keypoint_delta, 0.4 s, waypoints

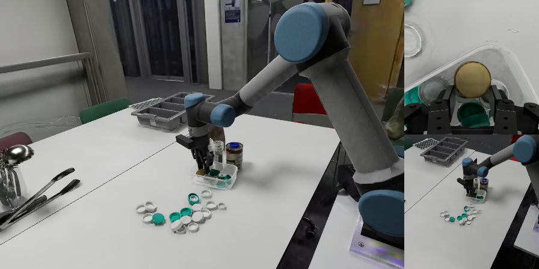R -28 554 909, 5 100 0, -58 3 81, 35. Camera 617, -3 41 91, 100 6 0

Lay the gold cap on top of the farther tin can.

R504424500473501536506498474
